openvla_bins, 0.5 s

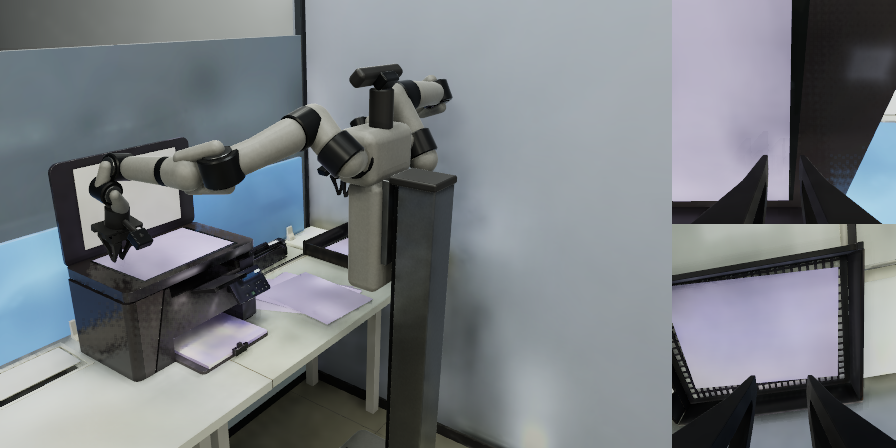R 23 -109 2022, -7 95 29, -68 -26 69, 31. L -536 79 1415, -17 88 45, -59 28 -76, 19. Base. Camera 836, 0 -94 -34

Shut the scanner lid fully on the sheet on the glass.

128 128 128 128 128 128 90 129 54 112 159 92 120 89 128 128 128
